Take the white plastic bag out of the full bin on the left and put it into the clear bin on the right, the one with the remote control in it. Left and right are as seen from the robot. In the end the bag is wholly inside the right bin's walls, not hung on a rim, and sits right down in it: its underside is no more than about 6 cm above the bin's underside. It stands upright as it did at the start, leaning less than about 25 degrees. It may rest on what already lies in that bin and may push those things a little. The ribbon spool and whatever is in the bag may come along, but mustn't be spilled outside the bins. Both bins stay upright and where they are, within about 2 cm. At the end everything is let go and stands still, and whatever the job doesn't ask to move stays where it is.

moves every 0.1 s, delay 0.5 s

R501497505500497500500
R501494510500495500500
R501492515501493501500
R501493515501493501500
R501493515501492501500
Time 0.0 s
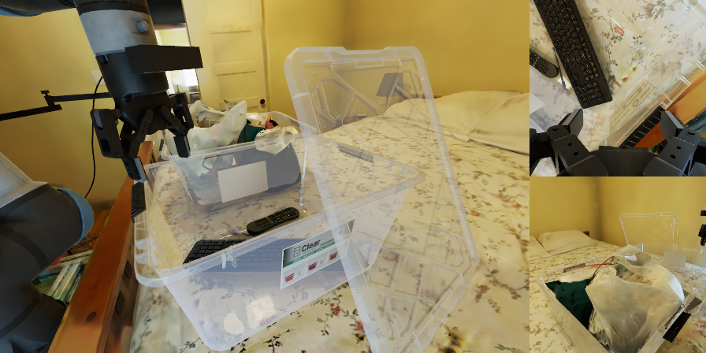C526 R458532331501600499461499408085

R501493514500492501500
R500493515500492501500
R500493515501493501500
R500493515501493501500
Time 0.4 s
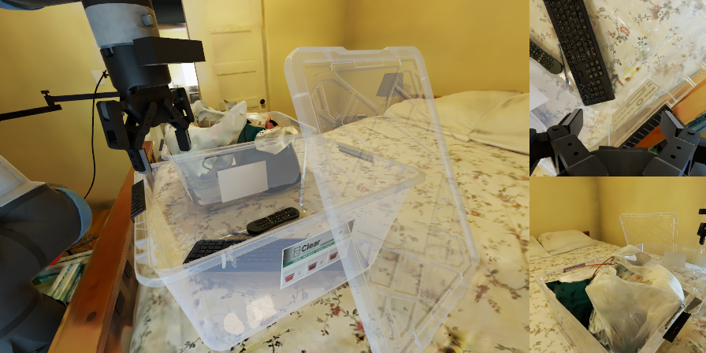C526 R458530335501600499467500406085

R501493515501492501500
R501493515500492501500
R500493514500492501500
R500493514500493501500
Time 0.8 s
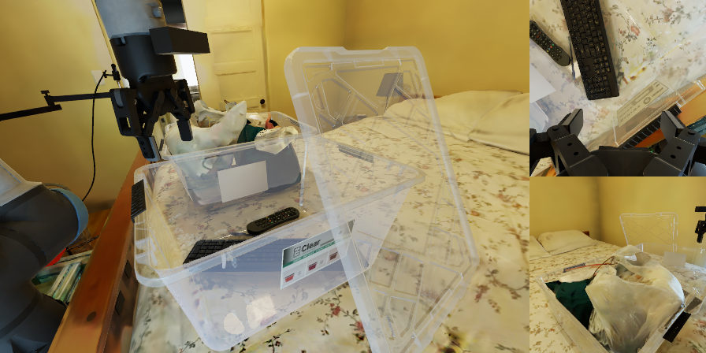C526 R459527340500600500476500403085

R500493515501492501500
R500493515501492501500
R500493515501492501500
R500493515500493501500
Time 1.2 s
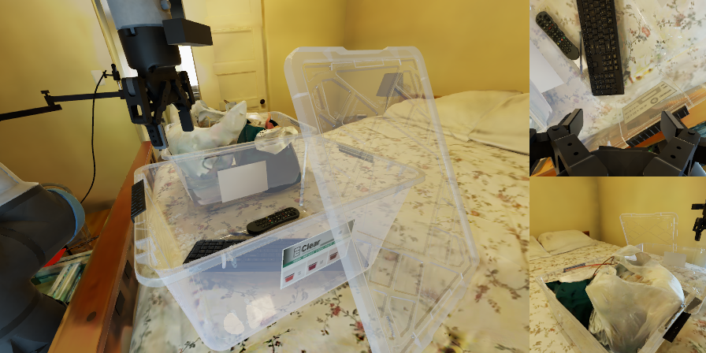C526 R460525345500600501484501401085

R501493515500493501500
R500493515500493501500
R500494514501492501500
R500494515501492501500
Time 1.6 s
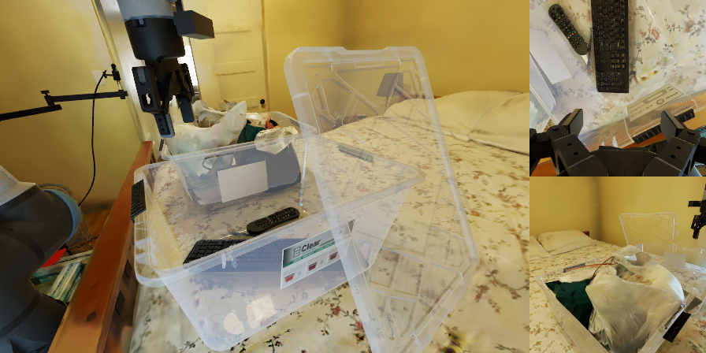C526 R460521350499600501494501400085

R501494515501492501500
R501493515500492501500
R500493514500493501500
R500494515500493501500
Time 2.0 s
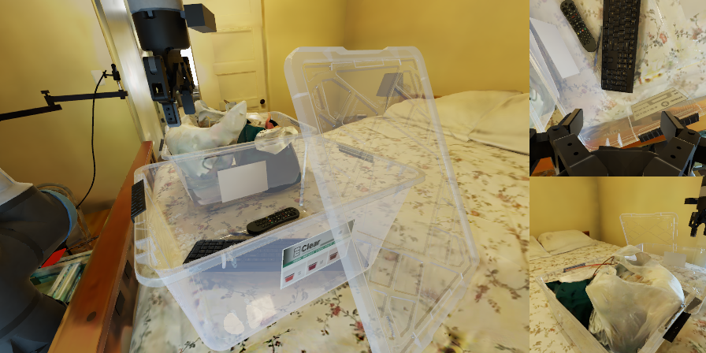C526 R461518356498600502503502400085

R500494515501493501500
R500495516501492501500
R500494515501492501500
R500494515500492501500
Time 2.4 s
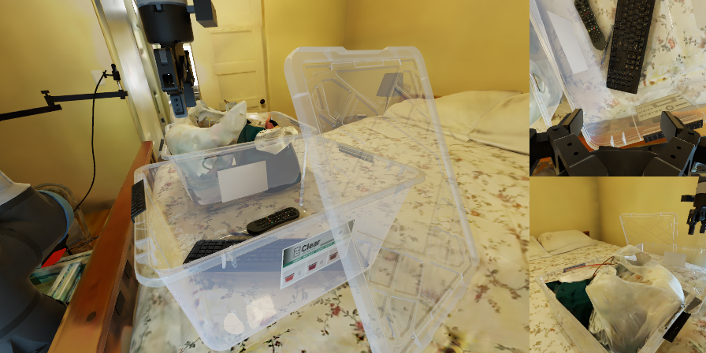C526 R461516361498600502513503401085

R500495514500493501500
R500496514500492501500
R500496515500492501500
R501495516501492501500
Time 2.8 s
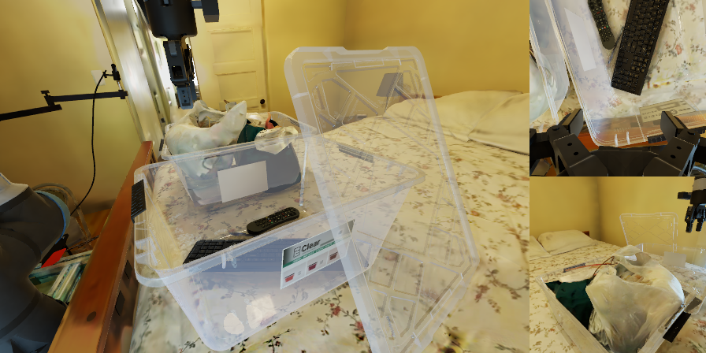C526 R462513366497600503521504402085

R500495516501492502500
R500496515501492502500
R500497513500493501500
R500497513500493501500
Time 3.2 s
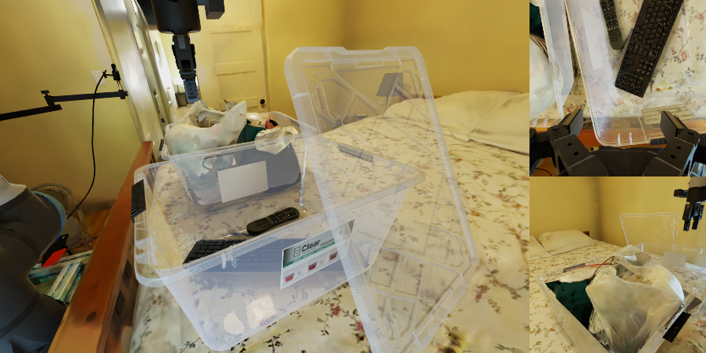C526 R462511371496600503530504405085

R500497514500492501500
R501496516500491501500
R501497517500492501500
R500496516501492501500
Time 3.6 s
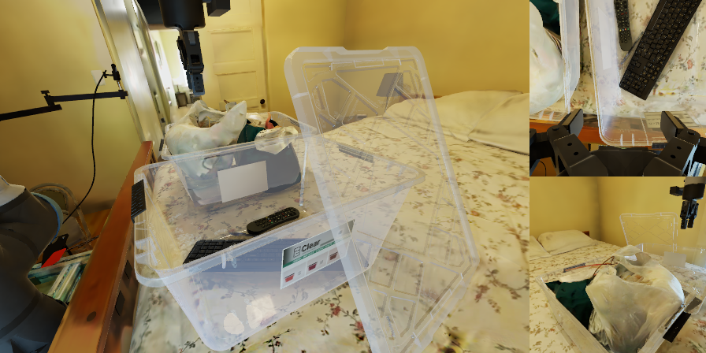C526 R463509377495600504539505408085

R500498513501494501500
R500498513501493501500
R500498514500493501500
R500497516500491501500
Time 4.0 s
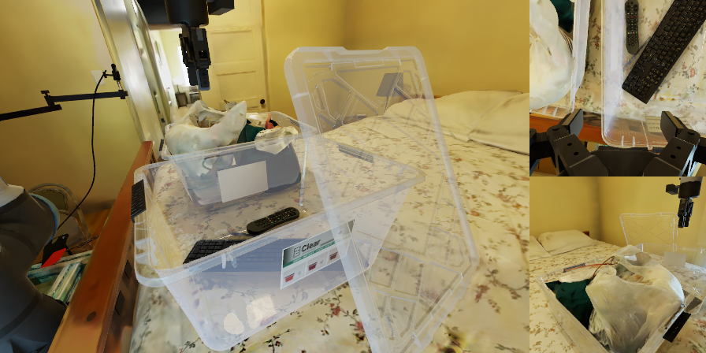C526 R464508381494600503547506412085

R500498516500491501500
R501498516500491501500
R500499512500494501500
R500499513500494501500
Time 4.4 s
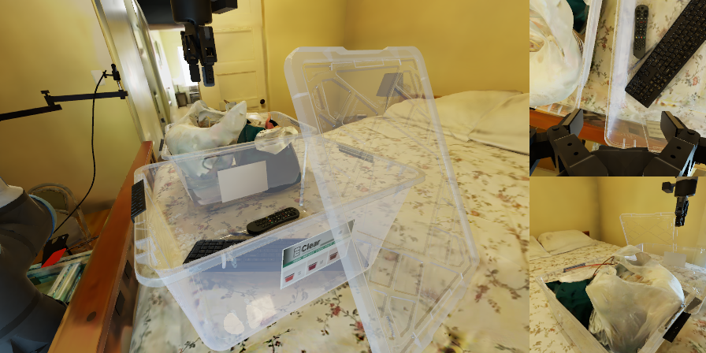C526 R464506387493600504555507417085

R499500514501493501500
R500499517501491501500
R500499516501491501500
R501499517500492501500
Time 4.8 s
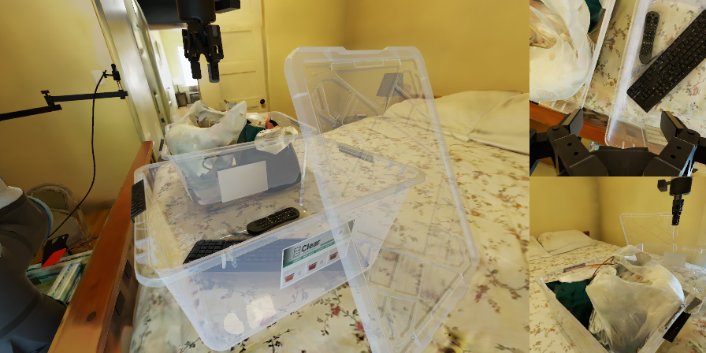C526 R465505392492600503563508423085

R500500512500494501500
R500501512500494501500
R500501513500493501500
R500501517500491501500
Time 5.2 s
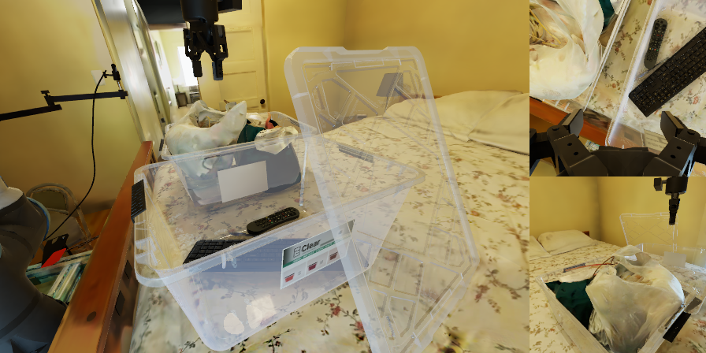C526 R465504397492600504569509428085

R500500517500491501500
R500500517500491501500
R500501512500494501500
R500502512500494501500
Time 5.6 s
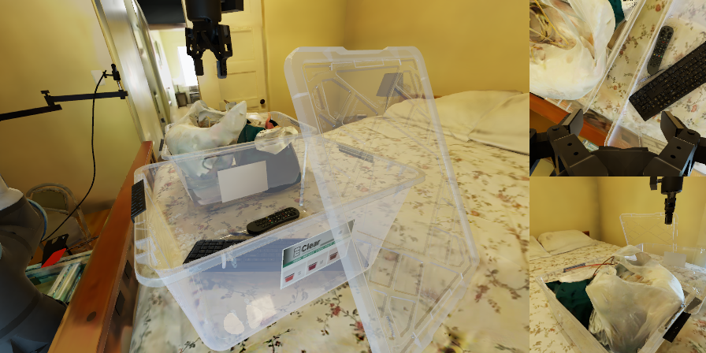C526 R466503402491600503576509435085

R500502513501493501500
R500502517501491501500
R500502517500491502500
R500502517500491502500
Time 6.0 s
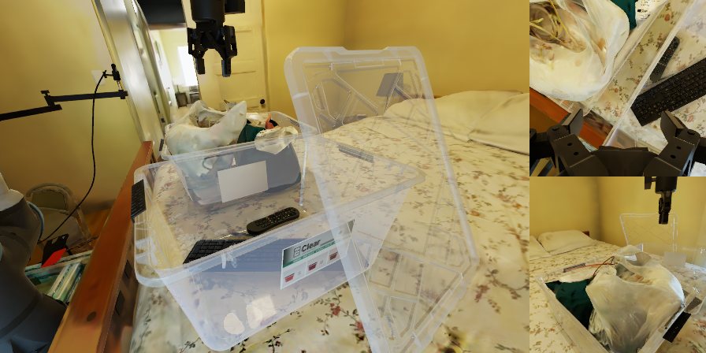C526 R467503408490599503582510443085

R500502512500494501500
R500502511500494501500
R500503513500493501500
R500503517500491501500
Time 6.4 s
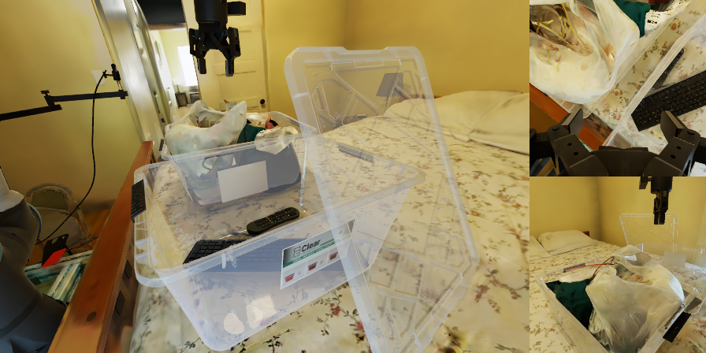C526 R467503413489599503587511451085

R500504517501491501500
R501503517500492501500
R500503512500494501500
R500502512500494501500
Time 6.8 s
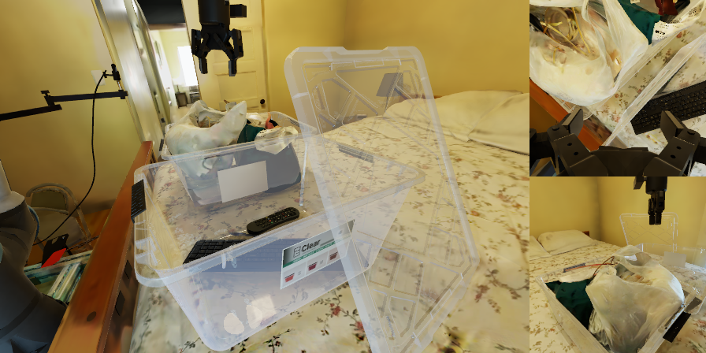C526 R468503417488599502590512459085

R500503513500493501500
R500503517500491501500
R500504516500491501500
R500503516501491501500
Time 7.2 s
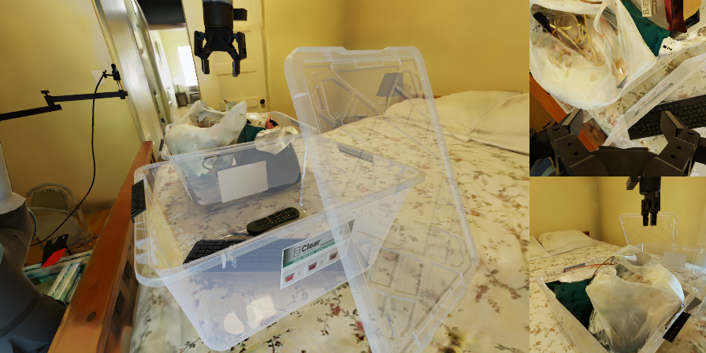C526 R468504423487599502594513468085

R500503512500494501500
R499503512500494501500
R500503513500493501500
R500503516500491501500
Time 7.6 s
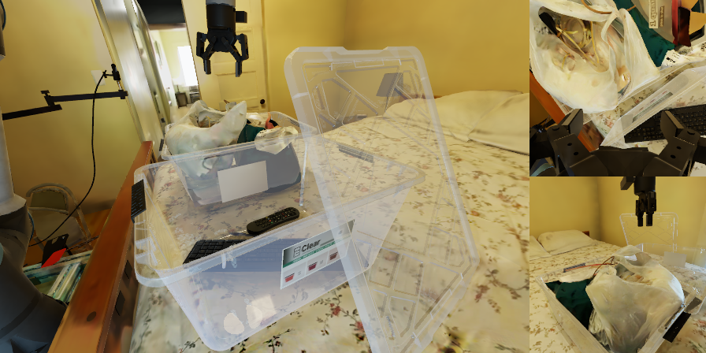C526 R469504428486599501596513477085

R500503517500491501500
R500504517500492501500
R500503512500494501500
R500503512500494501500
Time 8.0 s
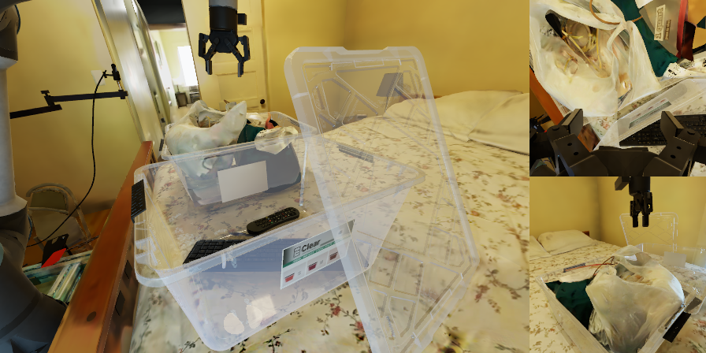C526 R469505433486599500598514485085

R500503512500493501500
R500503515500492501500
R500503514500493501500
R500503513500493501500
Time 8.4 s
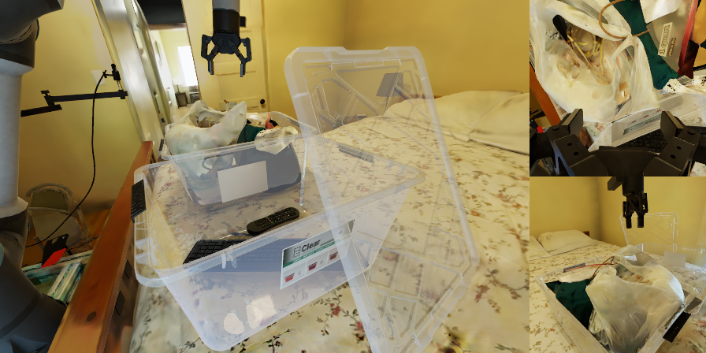C526 R470505439485599500599515495085

R500504511500494501500
R499503509500495501500
R499503508500496501500
R499502508500496501500
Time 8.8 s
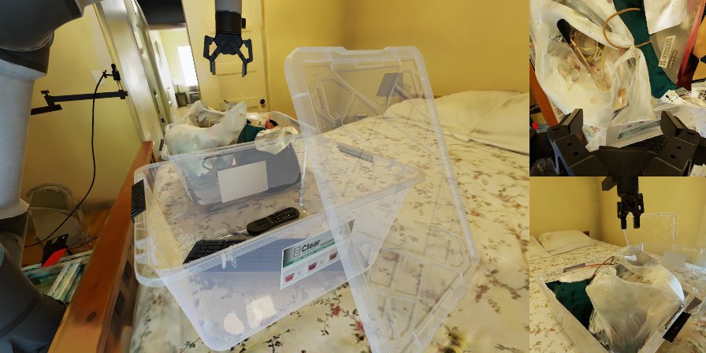C526 R470506443485599499599515504085

R499503508500496501500
R499502508500496501500
R499503507500496501500
R499502506500497501500
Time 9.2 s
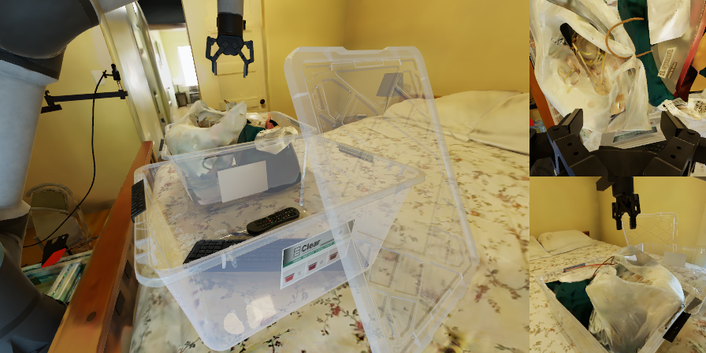C526 R471506447484599498598516510085

R498503505500497500500
R498503505
R499503505499497500500
R499502504
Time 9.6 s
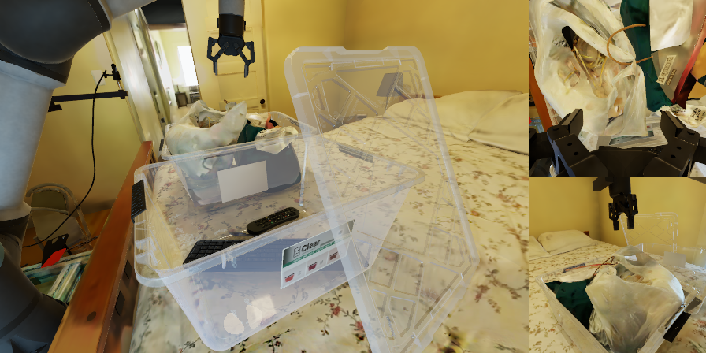C526 R471506450484599498598516515085

R499502504499497501500
R499502503
R499502504
R498503503500499501500
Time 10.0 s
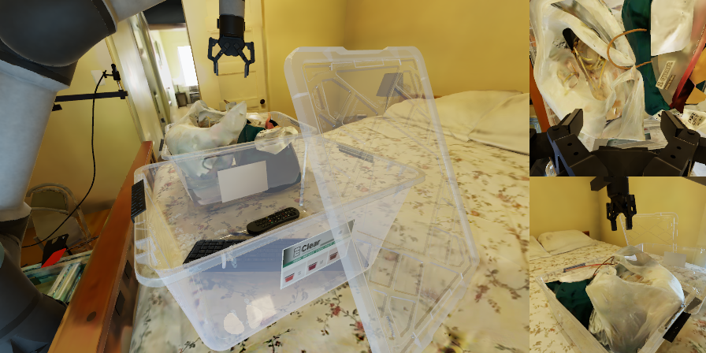C526 R471507451484599498597516518085

R498503503
R499503503500498501500
R499501503
R499502503500498500500
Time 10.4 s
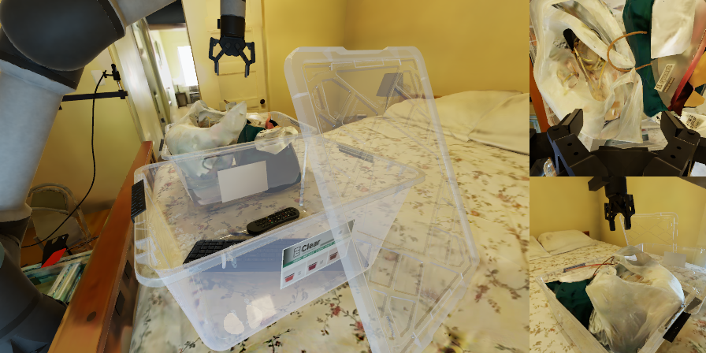C526 R472506453484599497597516520085

R498502503500498500500
R499503503
R499502503499498501500
R499502502
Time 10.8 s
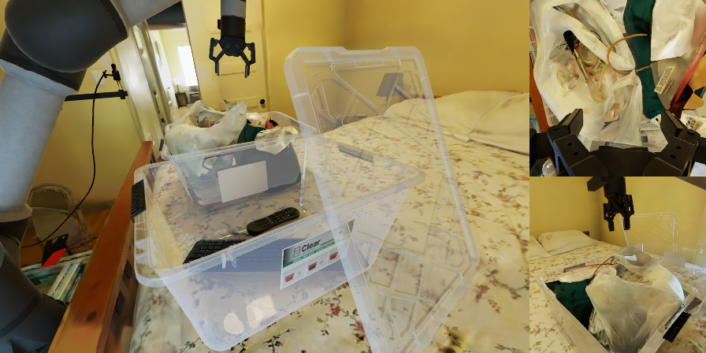C526 R472507453484599497596516521085

R498502501
R498502500
R498502500
hold
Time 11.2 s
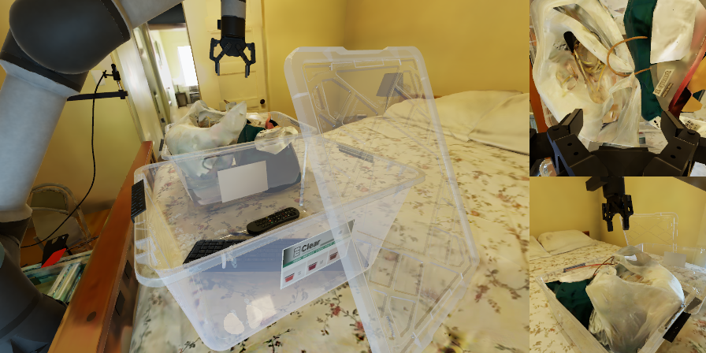C526 R472507455484599498596516524085

hold
hold
hold
R499506500500500503500
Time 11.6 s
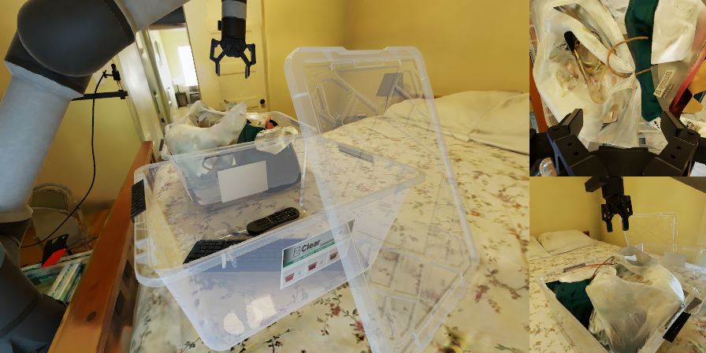C526 R472507455483599497596517524085

R499512500499500505500
R499516500498500507500
R500517500498500507500
R500517500498500508500
R501513500499500505500
R501513500499501505500
R501514500499501506500
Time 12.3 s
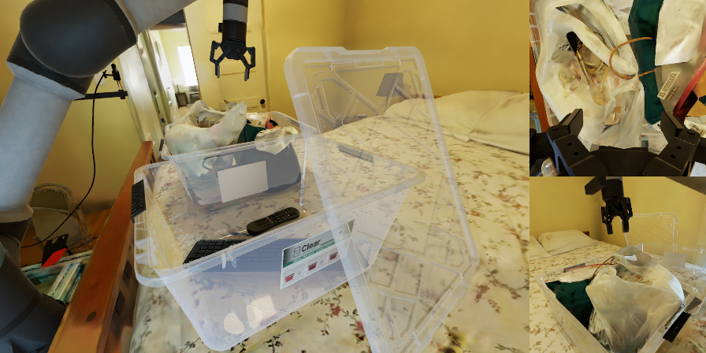C526 R471510455480598496595521524085

R501516500498501508500
R501517500498500508500
R501517500498500507500
R501512499499500505500
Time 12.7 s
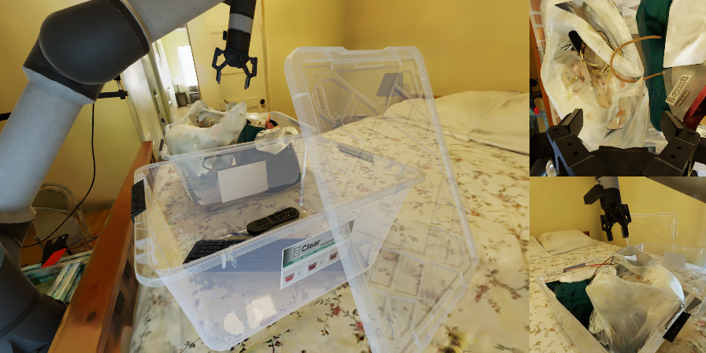C526 R470515455472596494593529524085

R501512499499500504500
R499513499499501504500
R498516499499501505500
R498516499499501505500
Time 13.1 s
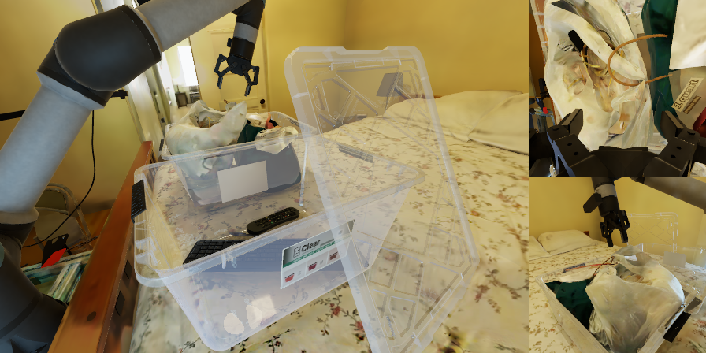C526 R470519455465593492590536523085

R499511499500500504500
R498510499499500503500
R498510498499500503500
R497510498
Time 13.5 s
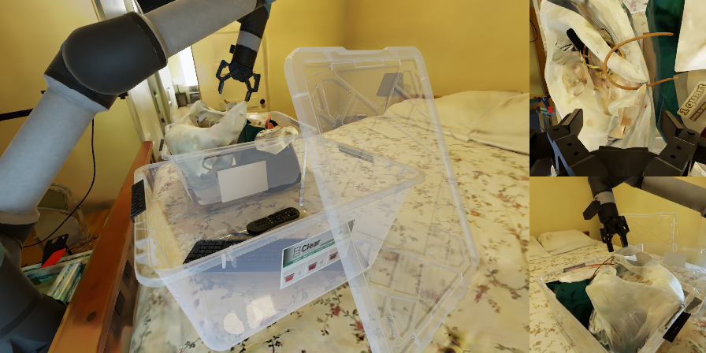C526 R469525455459591490588543523085

R497509498
R497507498500501502500
R497506499
R498504499
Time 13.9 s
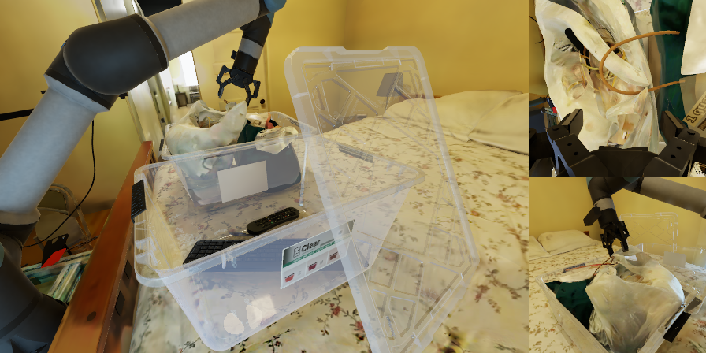C526 R467529455455588489585547523085

R499504499
R499503499
R498503499500500501500
R498502499
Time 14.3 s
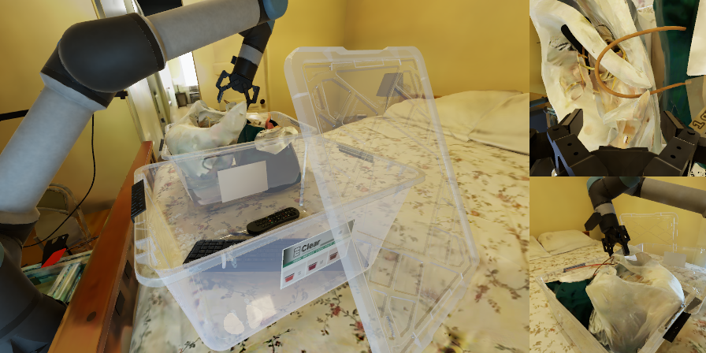C526 R466532455452587488584549522085

R498502500
R499503500
R498502500500501501500
R498502500
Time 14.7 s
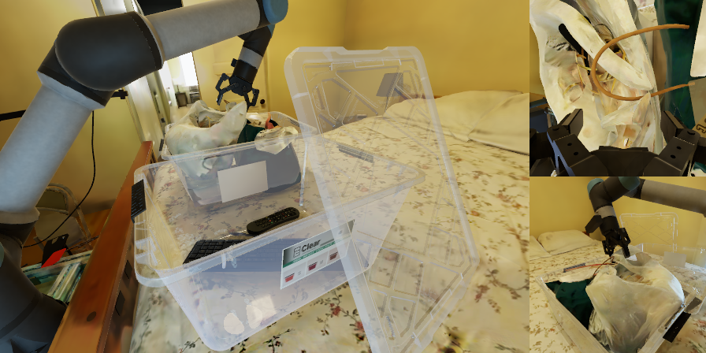C526 R465534454452587488584550522085

R498501500
R499502499
R499501499
R499501500500500501500
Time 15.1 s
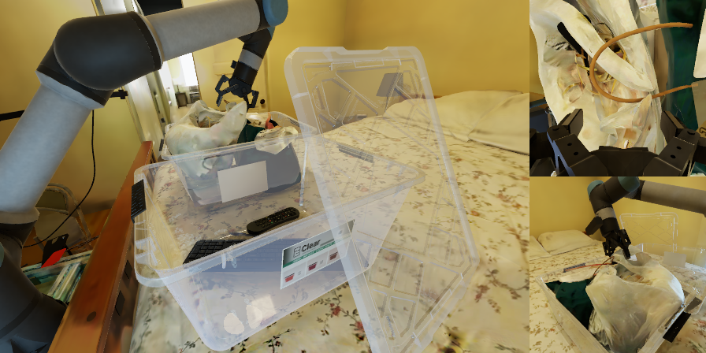C526 R465535454451586488583550522085

R499501500
R499501500
R499502500
R499501500
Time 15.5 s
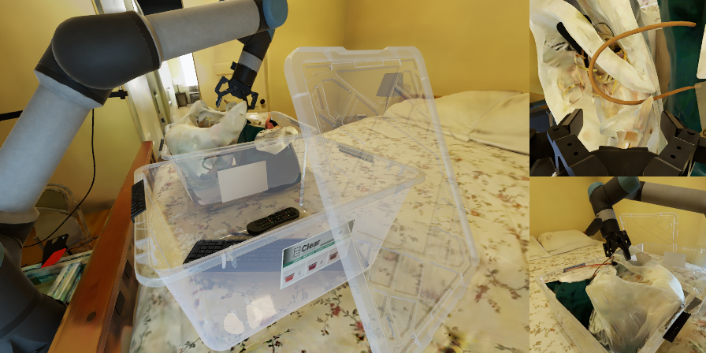C526 R464536454450586488583551522085

R499501500
hold
hold
hold
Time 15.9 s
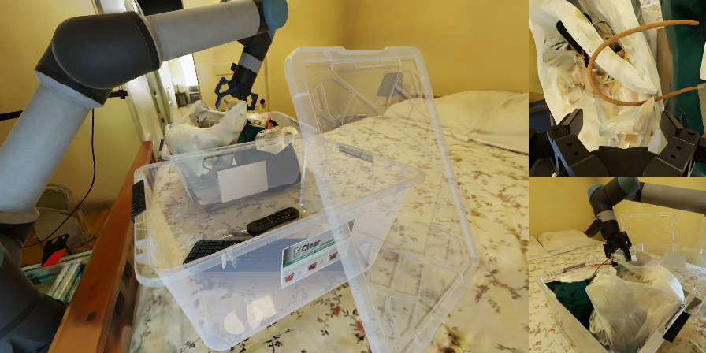C526 R464537454449585488583552522085

hold
hold
hold
hold
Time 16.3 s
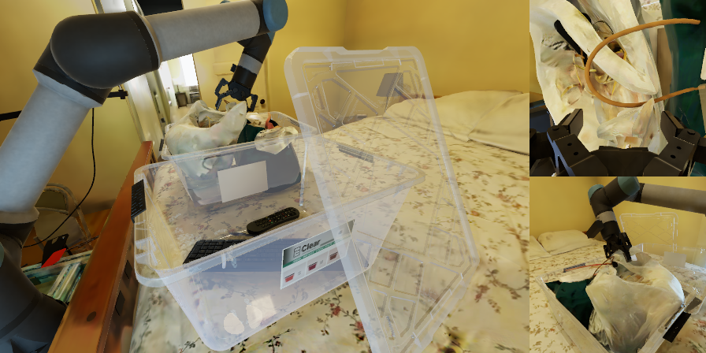C526 R463537454449585488583552522085

R500500500500500501460
R500500500500500501460
R500500500500500500460
R501501500500500500460
R500501500500500500460
R500500500500500501460
R500501500500500500472
R501501500500500500474
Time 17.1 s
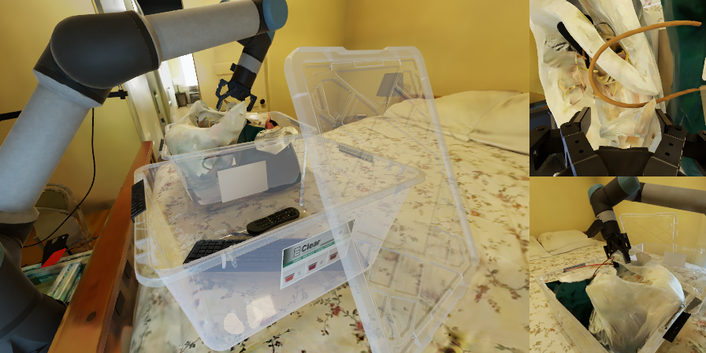C526 R463537454449585488582552522061

R501501500500500500475
R501500500500500500476
R501501500500500500476
hold
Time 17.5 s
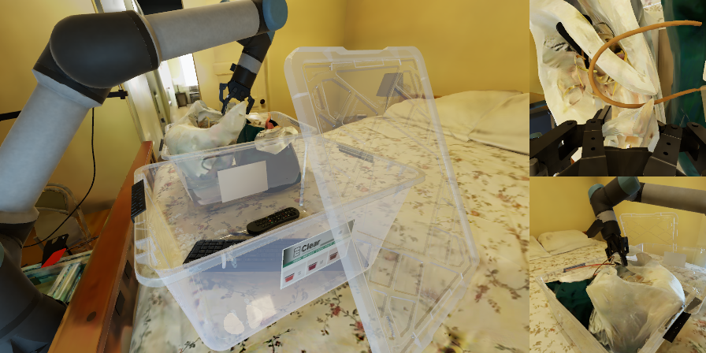C526 R463537454449585488582553522025

hold
hold
hold
R499495499499501499490
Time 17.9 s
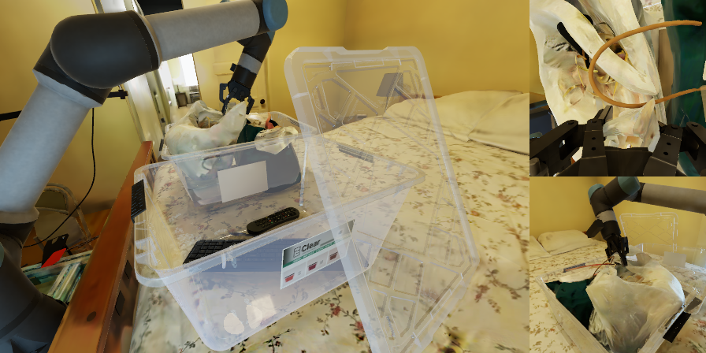C526 R463537454449585488582553522024

R497489499498501498490
R495485498497501498490
R494483498498501498478
R493484498498502498479
R493483499498502497481
R492481499497501497482
R492480499498501497483
R494486499499501499484
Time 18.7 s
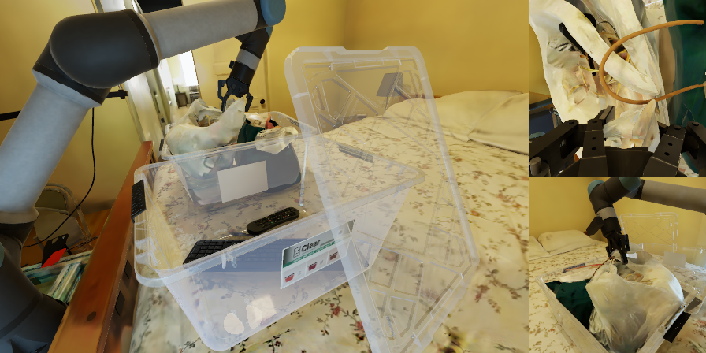C526 R462534453450586487583552519020

R494487499499501499485
R494485499499501498485
R493482499499501497486
R493482499500501497490
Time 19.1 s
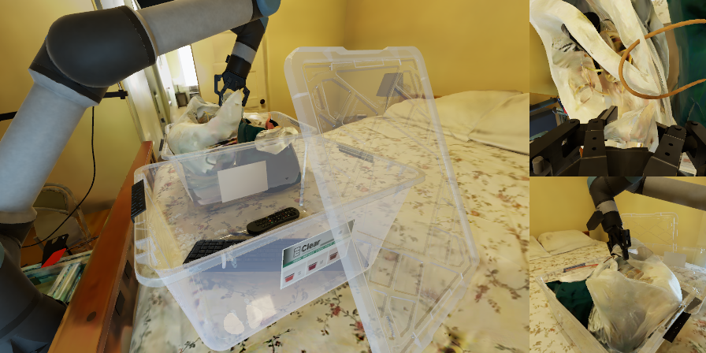C526 R460529453452587485585550516016

R492480498500500497490
R492479498500500496490
R492479498500500496490
R493479499501500496490
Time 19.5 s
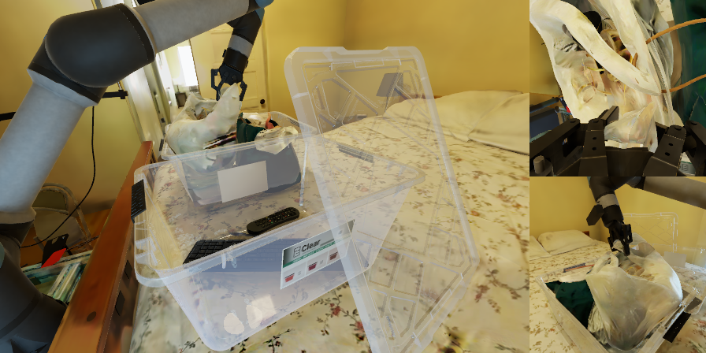C526 R459524452454587484587548514014

R493479499501500496490
R492479499501500496490
R492479498501501496490
R493484498
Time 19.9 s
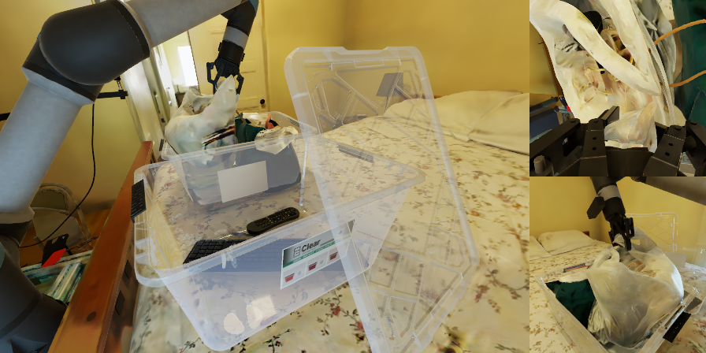C526 R457519452458589484589544514013

R494484498501500497490
R493483498501500497490
R492479498502500496490
R491479498502500496490
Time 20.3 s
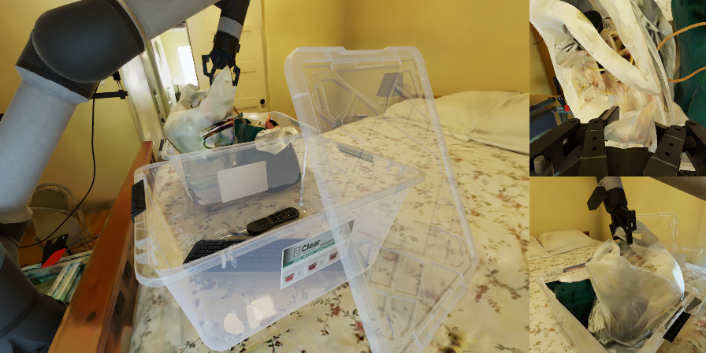C526 R456514452462591485591540514013

R491479498502500496490
R491480498501500496490
R492482498501500497490
R492482497501500496490
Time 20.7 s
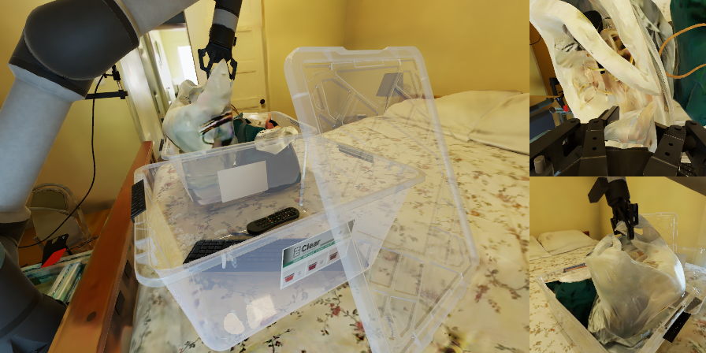C526 R455509451465593486592537514013

R491482497502500496490
R490480496502500496490
R490481497501500497490
R490481496501500497490
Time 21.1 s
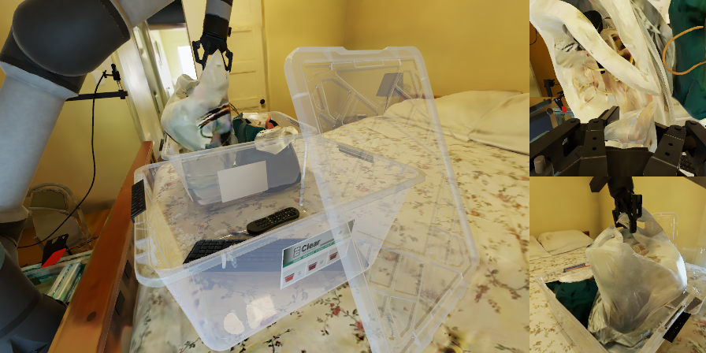C526 R453503451469594488594532514013

R490481497501500496490
R491484497501500496490
R492484496501499497490
R493483493501498497490
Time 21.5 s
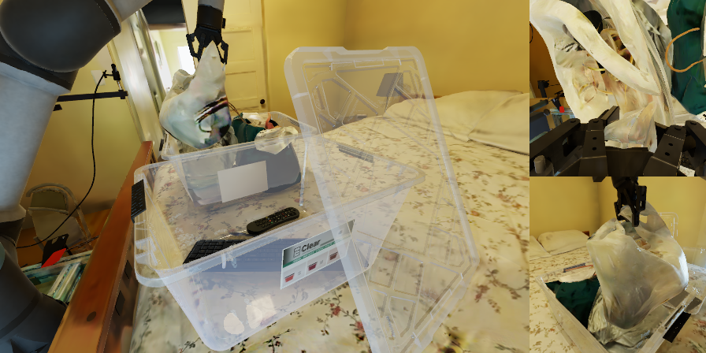C526 R451498450473596489595528515013

R493482491502498497490
R493482491501499497490
R492481491501499497490
R493483492501498498490
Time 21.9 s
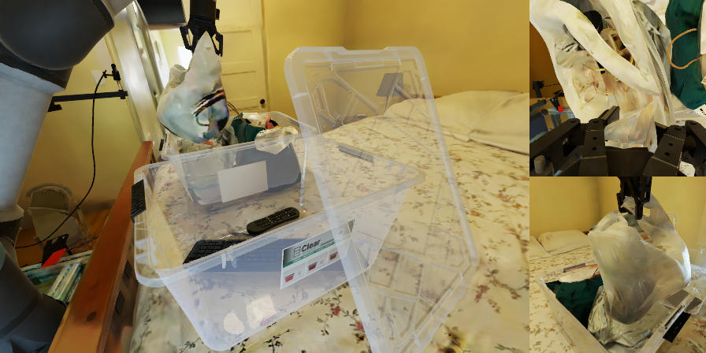C526 R449493449478597490596524515013

R496486490501497498490
R500488488501496499490
R502489485500496499490
R502489484500496500490
